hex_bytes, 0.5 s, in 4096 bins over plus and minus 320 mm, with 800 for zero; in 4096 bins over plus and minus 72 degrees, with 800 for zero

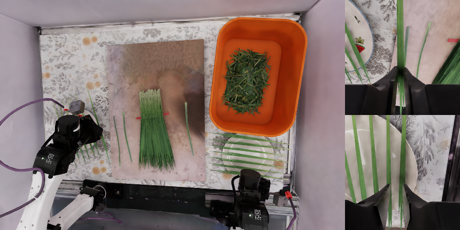R 188 812 -308, 43 90 6, -7 10 -99, 21. L -408 740 -118, -5 94 35, 97 -3 23, 6. Camera 872, -15 99 -8, 99 15 0

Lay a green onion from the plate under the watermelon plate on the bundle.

800800800800800800C11740B127CE7898028F5F10
